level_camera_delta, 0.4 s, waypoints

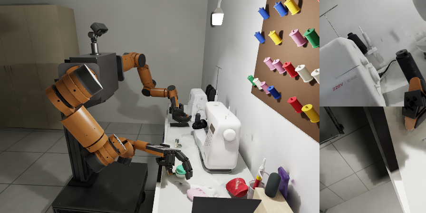R 69 678 823, 10 94 -32, -30 33 89, 121, tips -97 -59 160, -157 -184 140, -133 -206 137, -38 -90 42, -19 -109 35. L 228 612 1431, 95 32 7, 13 -16 -98, 53, tips -95 74 149, -105 127 153, -81 145 151, -37 91 42, -19 109 34. Camera 715, 0 34 94, 100 0 0

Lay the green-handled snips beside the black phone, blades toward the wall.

R497500478500508500501t499500500i500500500m500500500r500500500l500500499 L500500500501500500499t500499501i500500500m500500500r500500499l500500500
